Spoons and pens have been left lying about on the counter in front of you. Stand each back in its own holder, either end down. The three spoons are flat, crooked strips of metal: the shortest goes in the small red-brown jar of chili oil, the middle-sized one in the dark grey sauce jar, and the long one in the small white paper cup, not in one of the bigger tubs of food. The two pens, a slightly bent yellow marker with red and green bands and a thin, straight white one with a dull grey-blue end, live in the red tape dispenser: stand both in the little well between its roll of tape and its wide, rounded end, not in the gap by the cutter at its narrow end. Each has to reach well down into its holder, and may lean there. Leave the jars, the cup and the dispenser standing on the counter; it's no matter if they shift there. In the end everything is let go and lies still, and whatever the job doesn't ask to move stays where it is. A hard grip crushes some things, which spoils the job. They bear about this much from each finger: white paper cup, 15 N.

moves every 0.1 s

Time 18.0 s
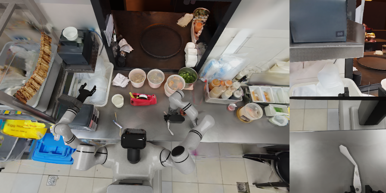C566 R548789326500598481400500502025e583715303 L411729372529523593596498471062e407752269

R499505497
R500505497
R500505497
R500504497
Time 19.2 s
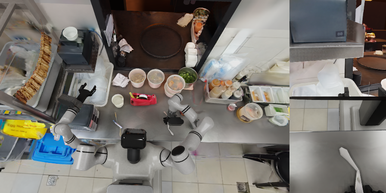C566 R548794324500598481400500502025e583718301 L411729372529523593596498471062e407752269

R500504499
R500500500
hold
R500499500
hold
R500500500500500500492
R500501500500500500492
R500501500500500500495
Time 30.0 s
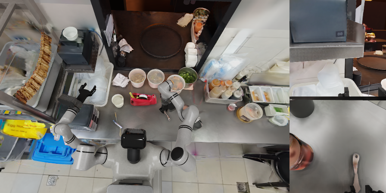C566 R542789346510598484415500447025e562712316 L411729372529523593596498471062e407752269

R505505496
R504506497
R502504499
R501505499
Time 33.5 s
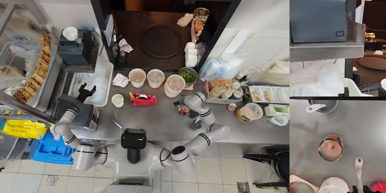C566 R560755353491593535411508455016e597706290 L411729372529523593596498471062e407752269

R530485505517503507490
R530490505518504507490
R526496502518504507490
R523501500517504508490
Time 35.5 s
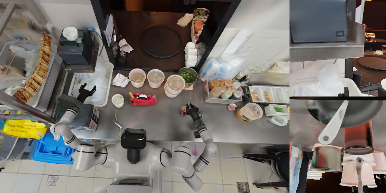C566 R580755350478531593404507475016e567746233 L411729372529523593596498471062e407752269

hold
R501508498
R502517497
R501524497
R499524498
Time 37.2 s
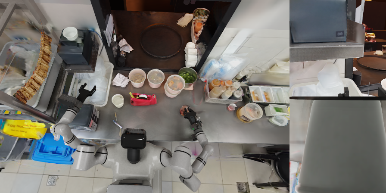C566 R581773348478531593404508475021e564747232 L411729372529523593596498471062e407752269

R499500500500499500508e505497497
Re505497497
hold
hold
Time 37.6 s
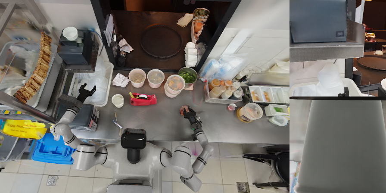C566 R580773348478531593404508474025e565746231 L411729372529523593596498471062e407752269

hold
hold
hold
hold
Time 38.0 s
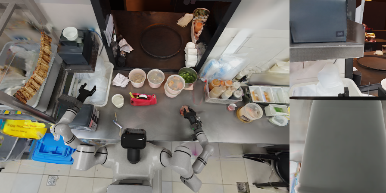C566 R581773348478531592404508474025e565746231 L411729372529523593596498471062e407752269

R500493498 L504504494499504502463
R501486495 L509508487499508505463
R503478493499500499537 L512512481498512508475
R504473492499501499537 L514515478497515509493
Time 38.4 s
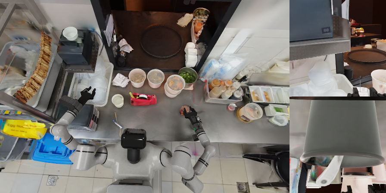C566 R581768347477531592404506474037e566744229 L414732367537526589592504461027e405751267

R504472492496500498525 L514515478496515510500
R504473492493500497507 L515514479496515510500
R505472493492499495500 L515514480497516510500
R504473494491499495500 L514514481497516510500
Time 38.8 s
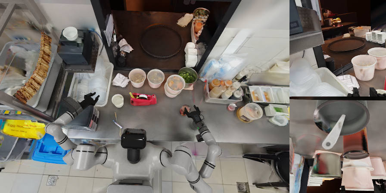C566 R582756344478538590404505474062e575737224 L421738359552536578579514441026e398747265

R503473496490499495500 L514514482496516510500
R502473497490499495500 L514513483497516511500
R501484499495499496500 L514513483497516511500
R500495500499499497500 L514513483497516510500
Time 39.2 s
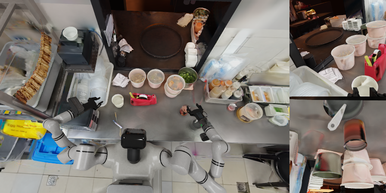C566 R582746343480550585404507473062e588725224 L428745350563550560558522422026e391742268

L514513484497517510500
L514513484497517510500
L513513484497516510500
L513514484497516510500
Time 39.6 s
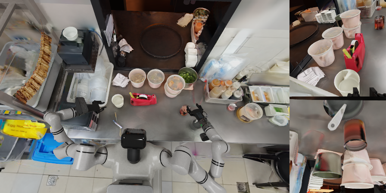C566 R582746343480550585404507473062e588725224 L433750344567560544537525411026e388738272

L513516484498516510500
L513516484498516511500e491488510
L513518483497516511500e491487509
L512518484498516510500
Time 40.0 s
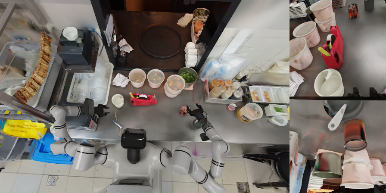C566 R582746343480550584404507473062e588725224 L439759336565572524508524403026e385734277

L511522485498516510500
L511525485497516510500
L508527487497514509500
L505529489498513508500e499495508
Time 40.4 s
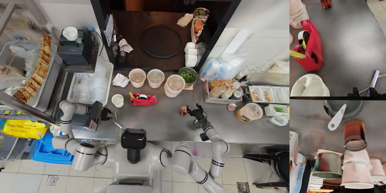C566 R582746343480550584404507473062e588725224 L443770329558581507483520403026e386733283

L501528494498512508500e498493508
L496524499498511508500
L495519502499511507500
L495517502499510506500
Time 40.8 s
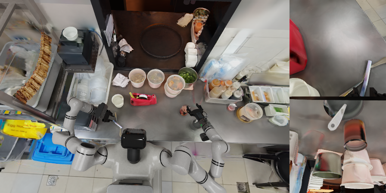C566 R582746343480550584404507473062e588725224 L442779328550587497467515407026e386731287

L496514502498509506500
L496512502498509506500
L497509502499509505500
L497508502499508505500e502490514
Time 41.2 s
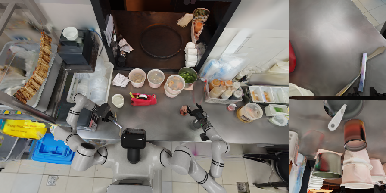C566 R582746343480550584404507473062e588725224 L440785328540591487453509412026e389729293

L498506502499508505500e502489514
L497504504499507505500
L497505503499507505500
L497506502499507505500
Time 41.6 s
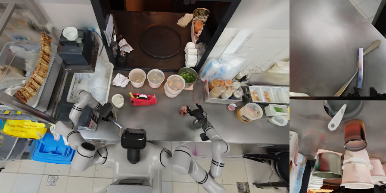C566 R582746343480550584404507473062e588725224 L439787329532593482443504418026e391725299

L498506502499507504500
L499505502499508504500
L500503501499505503500
Le499495503
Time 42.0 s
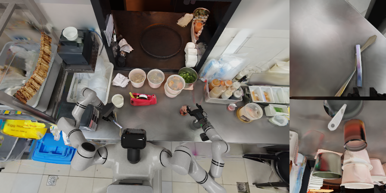C566 R582746343480550584404507473062e588725224 L439789330526594479437500422026e393724302

Le497496500
L499499502
hold
hold
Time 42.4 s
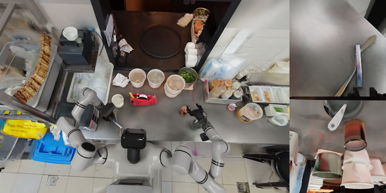C566 R582746343480550584404507473062e588725224 L439789330526594478437500422026e393723302

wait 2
L502500498
L504501496
L505502494
L504502495
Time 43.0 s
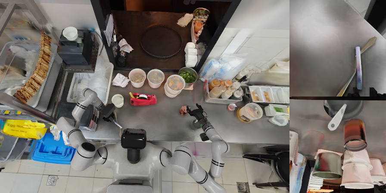C566 R582746343480550584404507473062e588725224 L440789329526594479437500422026e393723302

L504503496
L505505495
L504506496
L503507497
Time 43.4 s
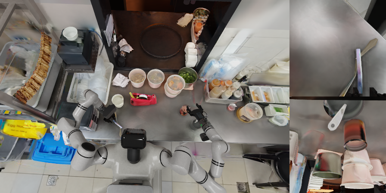C566 R582746343480550584404507473062e588725224 L441791327526594479437500422026e393725301

L502507498
L503507497
L502505498
L502504498
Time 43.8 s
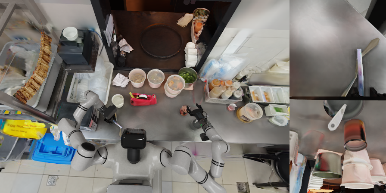C566 R582746343480550584404507473062e588725224 L442793327526594478437500422026e393726301

L502504498
L502504498
L502504498
L502504498
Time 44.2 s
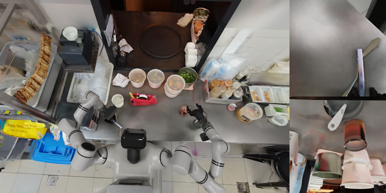C566 R582746343480550584404507473062e588725224 L442794327526594478437500422026e394727300

L502504498
L500500500
hold
L500499500
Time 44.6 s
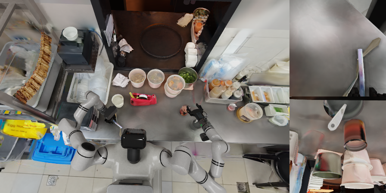C566 R582746343480550584404507473062e588725224 L442794327526594479437500422025e394727300

hold
hold
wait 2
L501501500500500500487
L503502501500500500487
